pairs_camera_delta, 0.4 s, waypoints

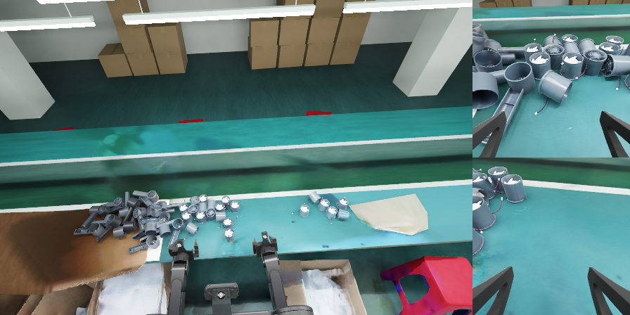R 139 432 1210, -12 -29 95, 98 -16 7, 77. L -263 445 1198, -2 -44 90, 100 -3 1, 99. Camera 1267, -3 -69 -72

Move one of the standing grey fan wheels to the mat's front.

R: position x=-160 y=-12 z=+15 rotation rx=-14.9 ry=-8.6 rz=-13.2 grip=+1 | L: position x=+3 y=-1 z=+1
